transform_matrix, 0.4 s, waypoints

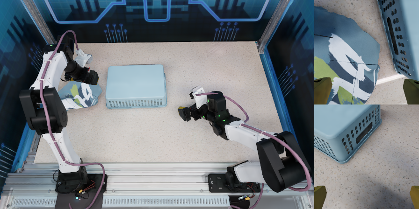R 321 -143 97, 69 50 -53, 58 -82 -2, 93. L 419 318 136, 22 -15 -97, -28 -96 8, 79. Camera -171 -11 943, 50 1 -87, 0 -100 -1
right matrix: 0.444 0.576 0.686 0.321 0.293 -0.817 0.496 -0.143 0.847 -0.019 -0.532 0.097; gripper: 0.093
left matrix: 0.936 -0.279 0.217 0.419 -0.251 -0.957 -0.146 0.318 0.248 0.082 -0.965 0.136; gripper: 0.079

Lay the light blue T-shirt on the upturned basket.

right matrix: 0.424 0.587 0.689 0.323 0.290 -0.809 0.511 -0.141 0.858 -0.016 -0.514 0.101
left matrix: 0.959 -0.212 0.190 0.435 -0.207 -0.977 -0.045 0.332 0.195 0.004 -0.981 0.150; gripper: 0.078
